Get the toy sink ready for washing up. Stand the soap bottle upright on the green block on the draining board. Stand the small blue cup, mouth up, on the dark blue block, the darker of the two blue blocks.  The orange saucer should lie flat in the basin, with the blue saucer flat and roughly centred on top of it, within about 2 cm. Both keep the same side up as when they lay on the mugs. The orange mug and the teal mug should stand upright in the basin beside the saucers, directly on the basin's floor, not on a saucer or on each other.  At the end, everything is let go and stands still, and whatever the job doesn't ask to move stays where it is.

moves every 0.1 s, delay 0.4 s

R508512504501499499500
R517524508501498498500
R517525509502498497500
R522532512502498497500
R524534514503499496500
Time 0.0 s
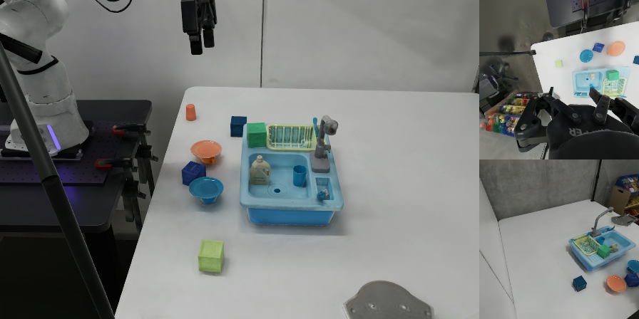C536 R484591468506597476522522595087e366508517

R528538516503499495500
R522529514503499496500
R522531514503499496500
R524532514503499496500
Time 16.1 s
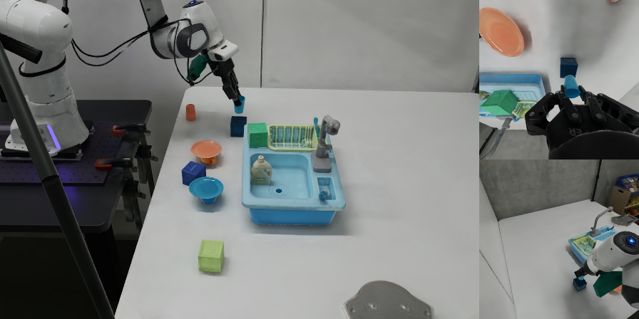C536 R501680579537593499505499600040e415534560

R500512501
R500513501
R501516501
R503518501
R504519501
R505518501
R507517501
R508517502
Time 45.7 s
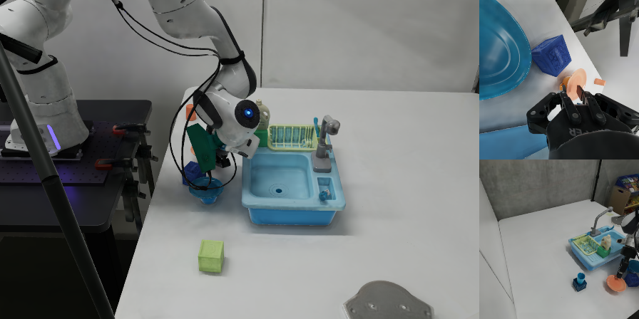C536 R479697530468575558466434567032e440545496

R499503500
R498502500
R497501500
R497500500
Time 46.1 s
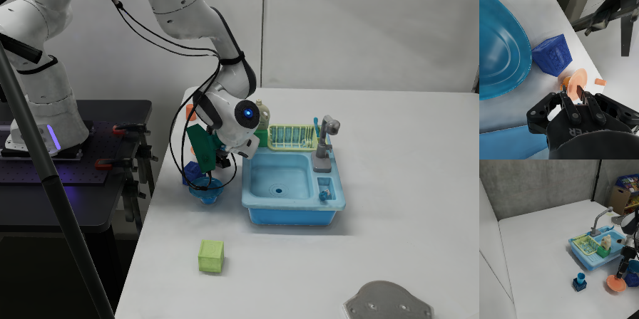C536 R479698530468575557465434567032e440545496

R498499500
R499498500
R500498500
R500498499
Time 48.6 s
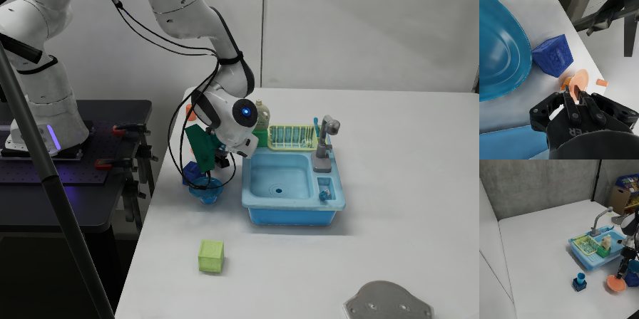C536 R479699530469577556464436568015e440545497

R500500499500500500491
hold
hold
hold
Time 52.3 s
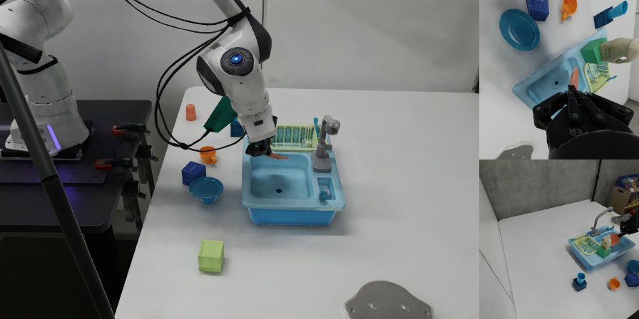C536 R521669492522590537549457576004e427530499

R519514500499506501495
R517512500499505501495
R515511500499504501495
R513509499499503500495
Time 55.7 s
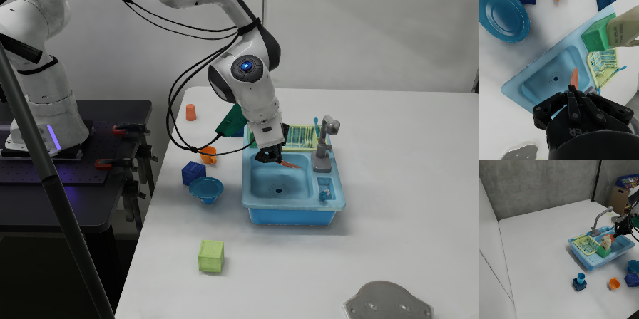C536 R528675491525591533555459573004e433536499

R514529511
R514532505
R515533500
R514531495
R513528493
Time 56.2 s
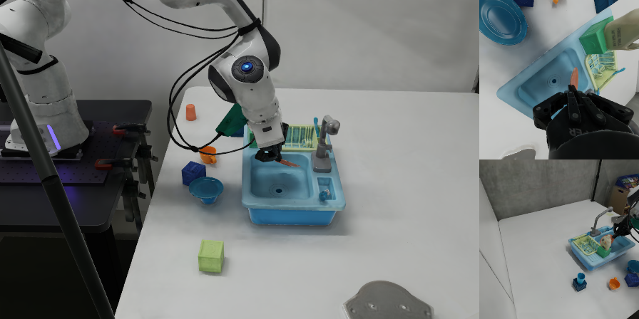C536 R528677495524591534555459573004e434536499

R512525491
R511523490
R510523490
R509523489
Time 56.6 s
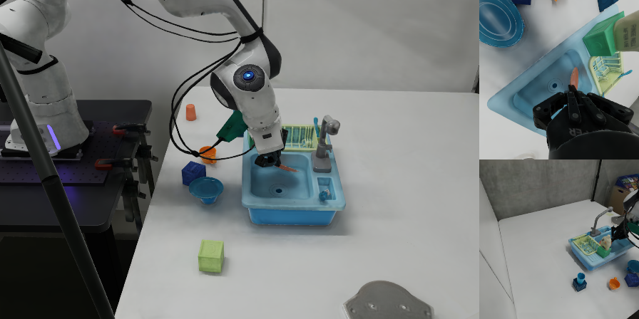C536 R528683496523591534556459572004e437540499

R509523489499499498514
R508525489
R507528488498499498505
R507527489498499498500
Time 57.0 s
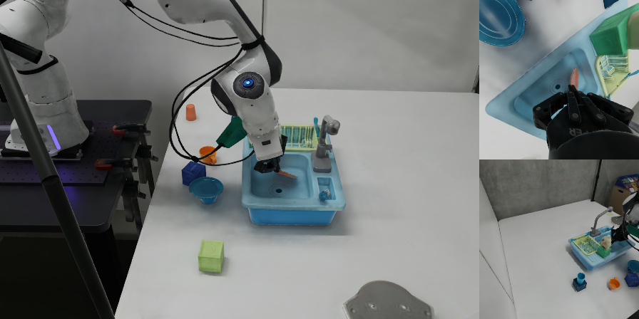C536 R528687495523591534557459572004e438542498

R508523490498499498495
R509520491498499497510
R510519491499499497509
R510518492499499497506
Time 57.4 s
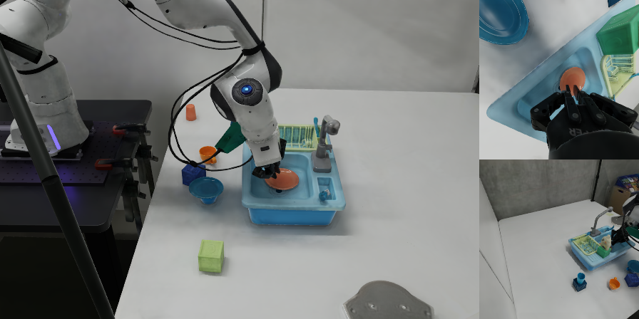C536 R527690494523591534557459572013e439544497

R510517492
R510515493
R511513494
R511512495
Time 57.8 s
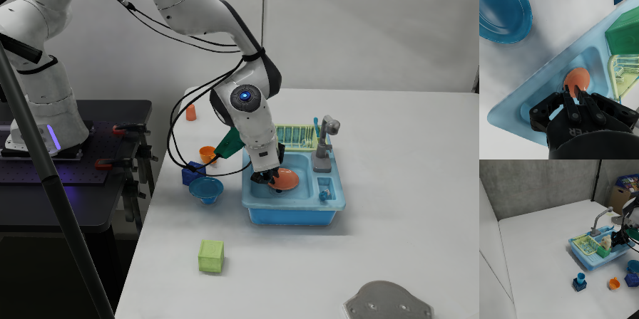C536 R526693493523591534557459572020e440546495

R511511495
R510511495
R509511495
R506509496
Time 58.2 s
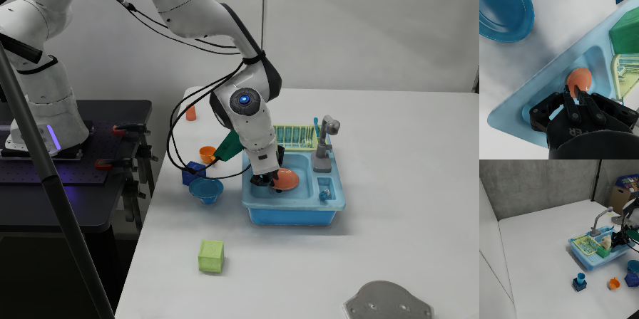C536 R526694492523591534556459572019e441547494

R504505498
R502501499
R501498500
R499496501
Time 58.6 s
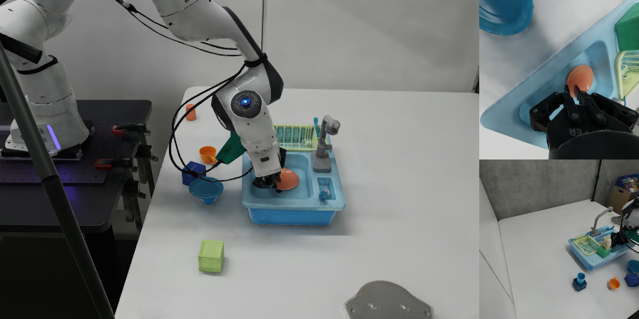C536 R528696491524591533555459573019e442549494

R498496501
R497497501
R497497501
R497497501
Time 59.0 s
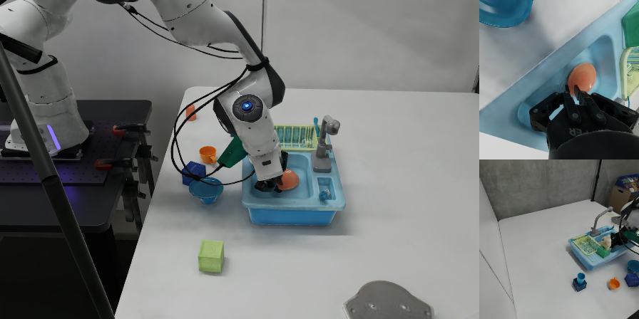C536 R529698491525591533555459573019e443551493

R497497500
R497497501
R497497501
R497497501
R497498501
R497499501
R497499501
R498500500
hold
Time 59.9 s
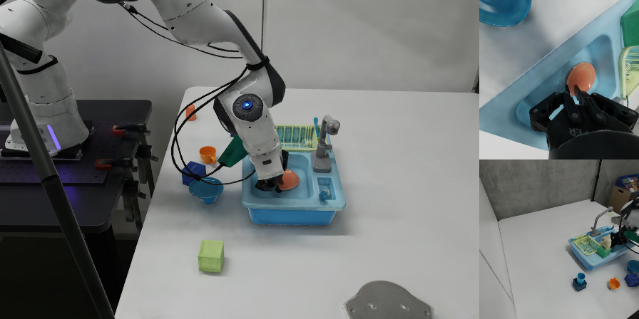C536 R529697491525591533555459573019e442551493

hold
hold
hold
R498484497
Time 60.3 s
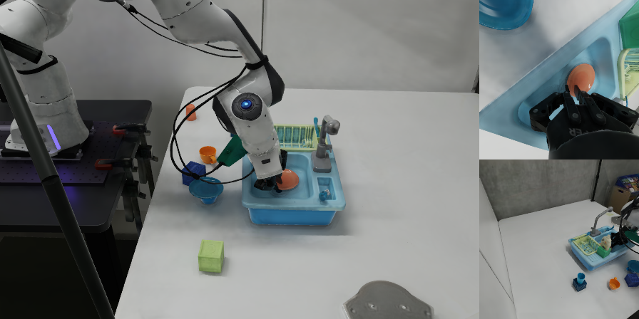C536 R528697491525591533555459573019e442550494

R495467495
R481450489502498499500
R466437485505496498500
R449436481508493498500
R437438479510490497500
R435455483511490496508
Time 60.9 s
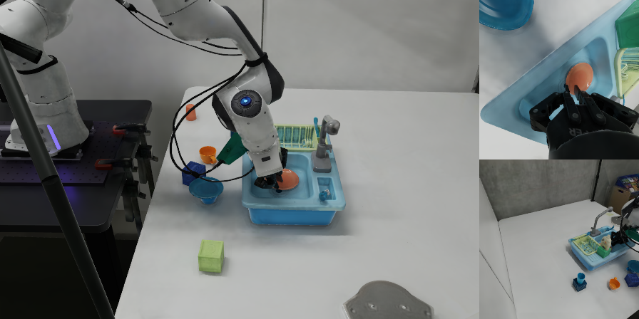C536 R528693490526591532555459573019e440547494

R439470488510491495508
R444483493510491495505
R461492499507493496500
R465500500507493496504
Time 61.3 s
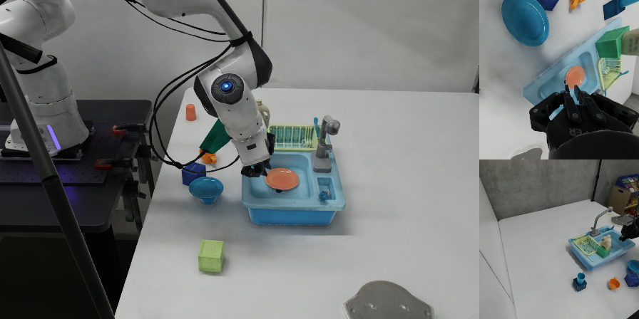C536 R517677483526588539550453573021e429534491

R467506499507493496500
R463511496508493496500
R471509495507495496500
R470512492507495496500
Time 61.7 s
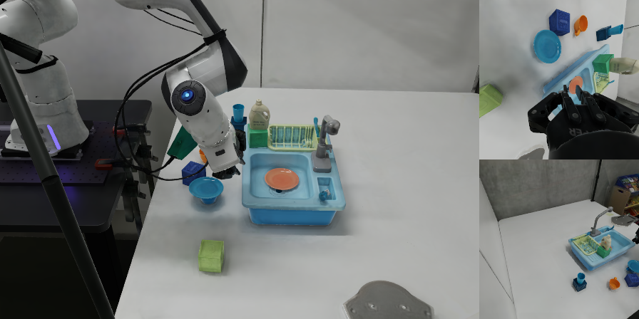C536 R500672478526584548543446572028e419527487

R470515490507495495500
R468518490507494495500
R473518490506495496500
R479520493506496497500
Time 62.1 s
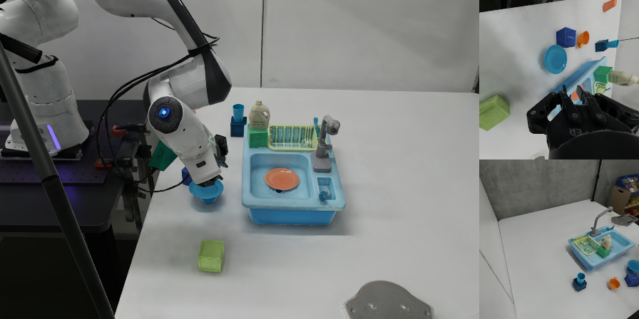C536 R489675477526580554538440571032e416527484

R485520495505496497500
R490520498504496497500
R492519498504496498500
R495516497504497498500
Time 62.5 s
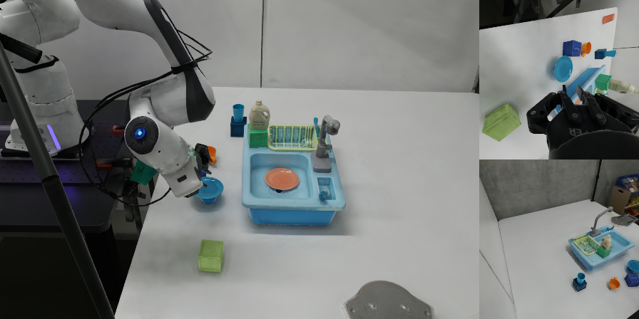C536 R479679475526577559533436569032e414529479

R497514496504498498500
R498512495503498498500
R499512494503498498500
R500511494503498497500
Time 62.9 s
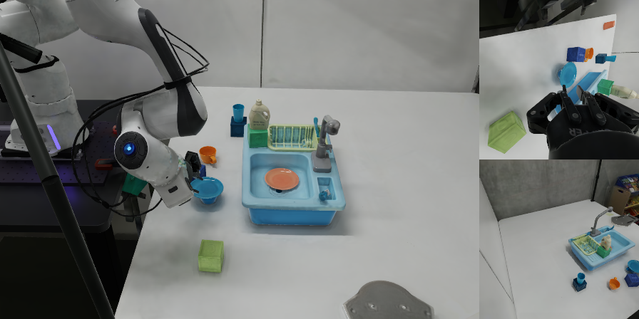C536 R474683474526575561531434568032e414531476

R500511494503498497500
R502509494503498498500
R504508494503498498500
R507506494502499498500
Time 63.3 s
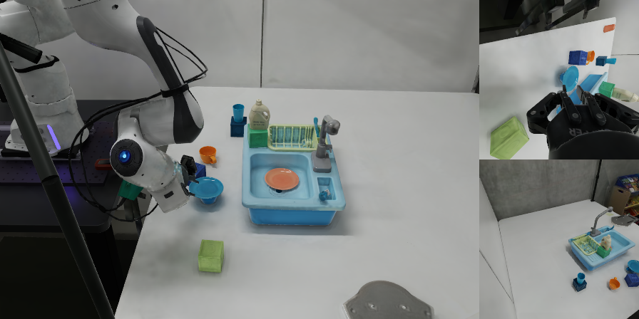C536 R471686475525574562530433568032e415533473

R508505494
R508505494
R508505494
R506505495
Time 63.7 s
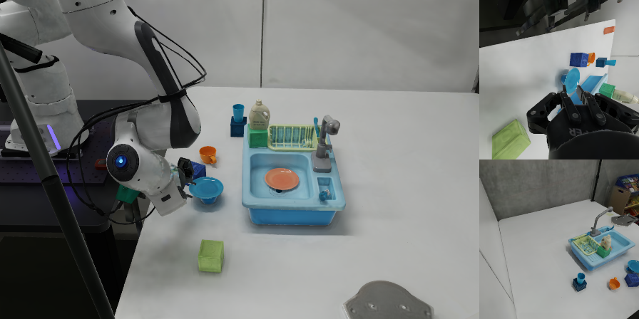C536 R470687475525573563529432567032e415534472

R504505496
R502503498
hold
hold
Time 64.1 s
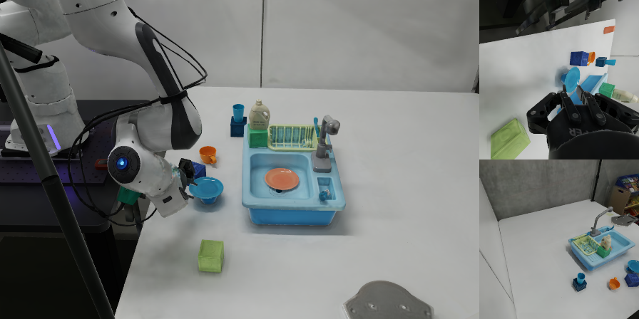C536 R471687474526573564528431567032e415535472

R499498501
R499498501
R498498501
R498498501
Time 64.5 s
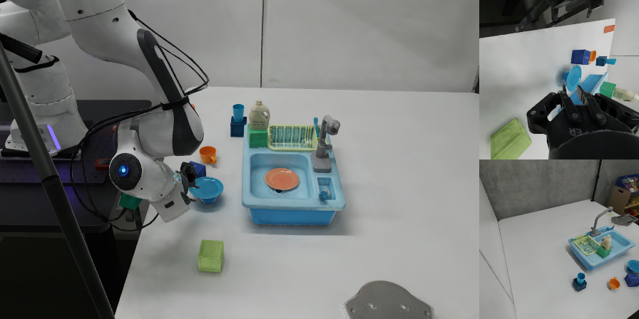C536 R472689473526572565527430566032e416536470

R498498501
R498498501
R498498501
R498498501
R498498501
R498498501
R498498501
R498498501
R499498501
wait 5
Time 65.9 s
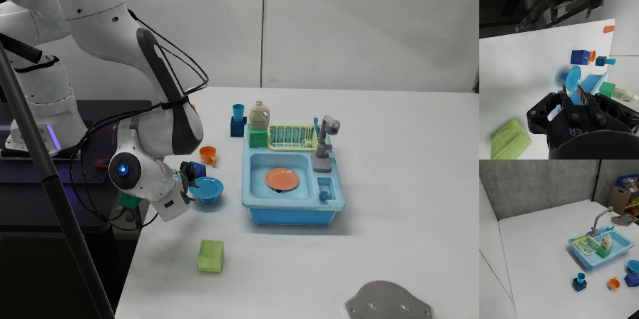C536 R471688473526572565527430566032e416536470

hold
R501507504
R501513509
R503518513
R505523514
R506522509
R507523507
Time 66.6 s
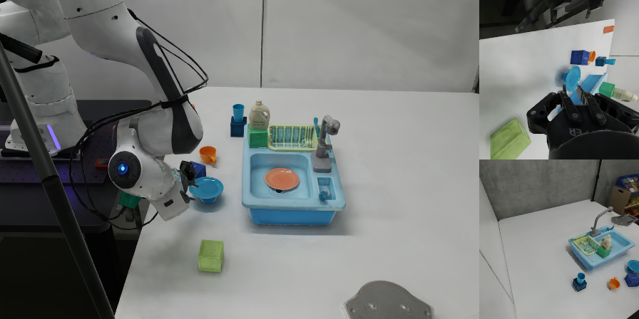C536 R471688474526572565527430566032e416536471

R508521506
R509520505
R509518503
R509518502
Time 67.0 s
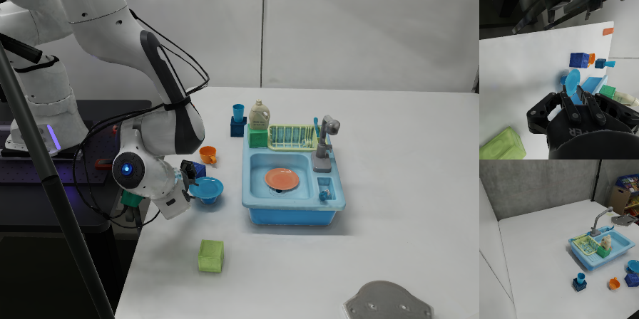C536 R471691478525571566526430566032e417537470

R509518502
R510519502
R511519503
R510518502
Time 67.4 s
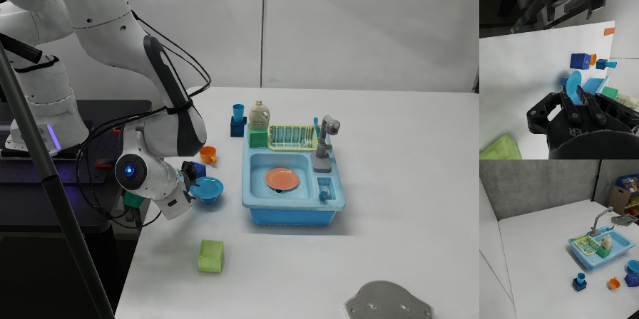C536 R471693480525571566526430566032e418539470

R510516500
R510514497
R510513496
R510512496
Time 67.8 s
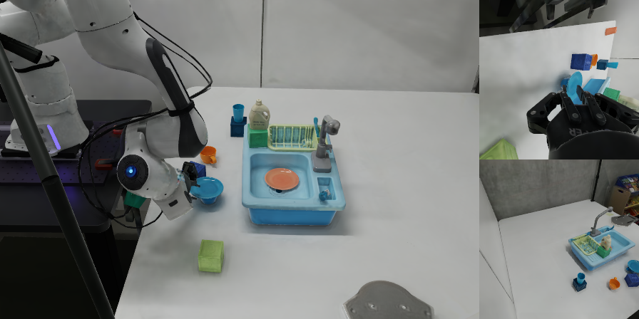C536 R471695482525571566526430566032e419540469

R508511497
R505509499
R503505499
R501502499
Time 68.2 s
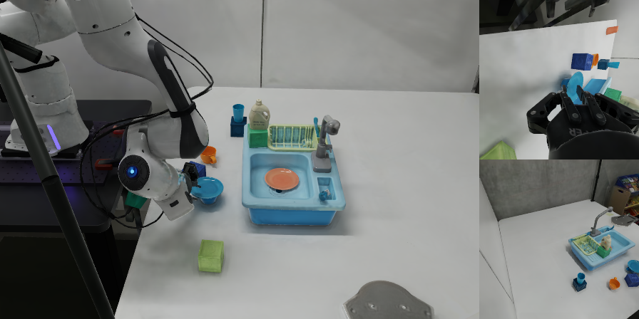C536 R472696482525571565527430566032e420541469

hold
R500497499
R499497500
R499497500
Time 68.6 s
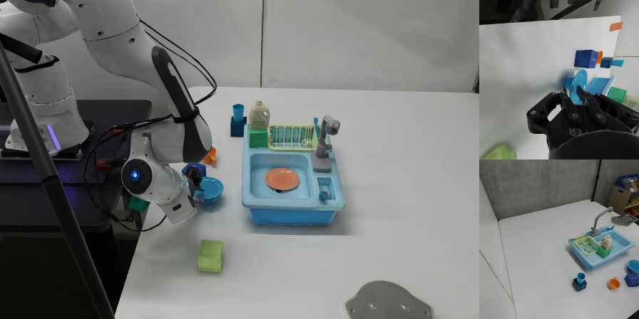C536 R474699481526572565527430566032e421543468

R499497500
R499497500
R499497500
R498497500
R498497500
R498497500
R498497501
R498498501
R498498501
R498499502
R498499501
R498499501
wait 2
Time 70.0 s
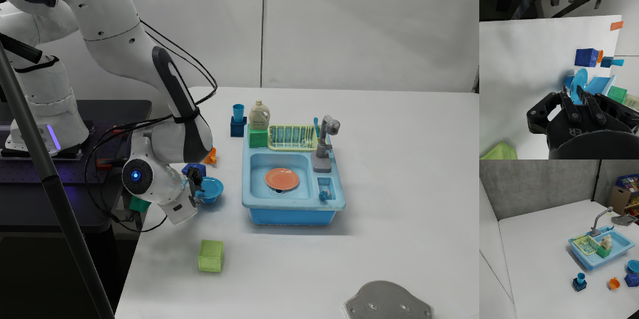C536 R474699481526572564527430567032e421543468

hold
hold
R500500500500500500468
R500500500500500500468
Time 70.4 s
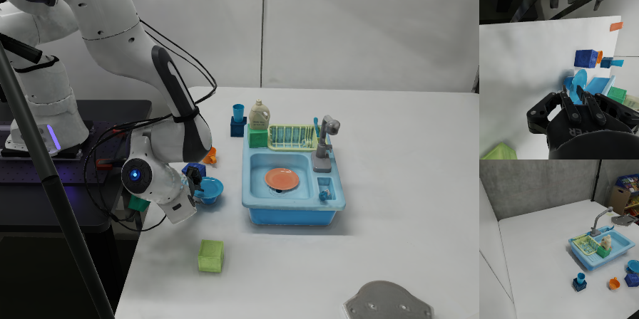C536 R474698481526572564527430567032e421543468

R500500500500500500471
R500500500500500500481
R500500500500500500490
R500501500500500500491
R500501500501500500491
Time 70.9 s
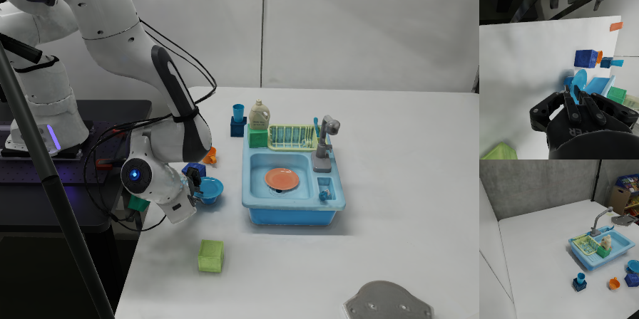C536 R474698481526572564527430567014e421543468

R500501500501500500491
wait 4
R501493502
R502485503
R504467505
R505450507
R512435510499500501493
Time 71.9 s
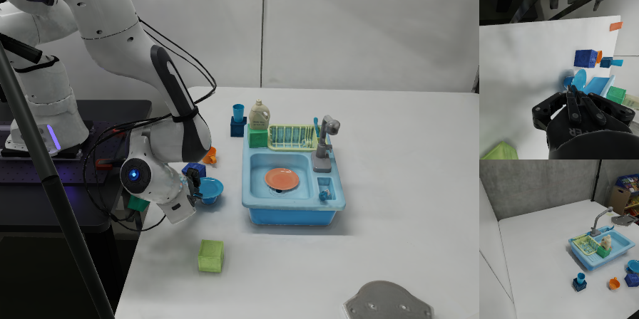C536 R474698481526572565527430566008e421542468

R518426512498499502494
R526424515497499503495
R532426517496499503495
R537444517495500504495
